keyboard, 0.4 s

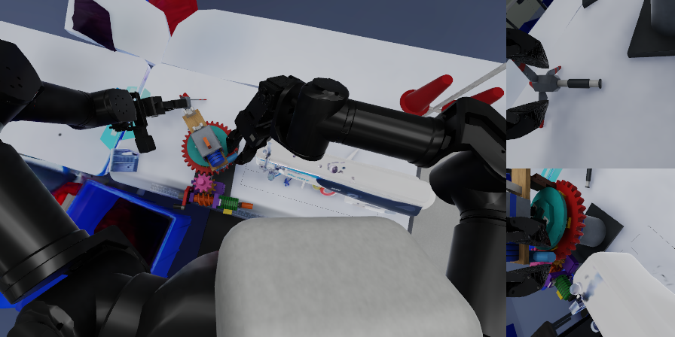R -52 648 170, -41 87 -26, 53 -1 -85, 26. L -255 809 398, 45 78 44, -88 47 6, 49. Camera 863, 0 98 20, 100 0 0

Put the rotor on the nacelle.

L> d5 f8 w5 x1
